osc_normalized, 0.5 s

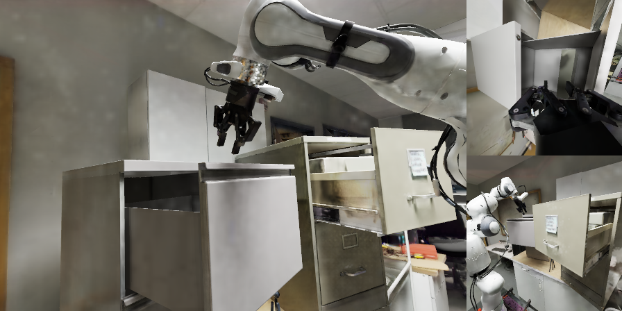R 516 135 704, 51 -6 -86, -85 -18 -50, 47. Camera 70 536 620, 73 -68 10, -68 -73 -5

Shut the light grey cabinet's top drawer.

[-0.640, -0.099, -0.145, 0.167, -0.349, 0.073, 1.00]
